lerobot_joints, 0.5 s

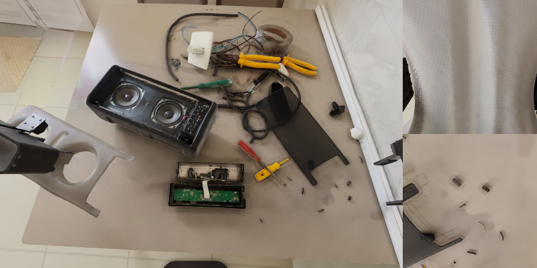R joints 136 -97 -70 -83 158 -123 -112, 489 -433 115, 2 2 -100, -100 0 -2, 80. L joints -117 -98 119 -111 -6 124 -8, 539 268 180, 22 -10 -97, -44 -90 0, 61. Camera 391 -25 588, 41 0 -91, 0 -100 0
{"right_j1.pos": 135.9, "right_j2.pos": -97.4, "right_j3.pos": -70.1, "right_j4.pos": -83.2, "right_j5.pos": 158.3, "right_j6.pos": -122.9, "right_j7.pos": -112.0, "right_grip.pos": 100, "left_j1.pos": -116.6, "left_j2.pos": -98.4, "left_j3.pos": 119.1, "left_j4.pos": -110.9, "left_j5.pos": -5.7, "left_j6.pos": 123.7, "left_j7.pos": -8.2, "left_grip.pos": 77}

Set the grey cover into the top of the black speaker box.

{"right_j1.pos": 135.7, "right_j2.pos": -97.4, "right_j3.pos": -70.0, "right_j4.pos": -83.3, "right_j5.pos": 158.4, "right_j6.pos": -122.7, "right_j7.pos": -112.0, "right_grip.pos": 100, "left_j1.pos": -128.2, "left_j2.pos": -98.8, "left_j3.pos": 130.3, "left_j4.pos": -89.2, "left_j5.pos": -16.9, "left_j6.pos": 108.2, "left_j7.pos": -16.2, "left_grip.pos": 26}
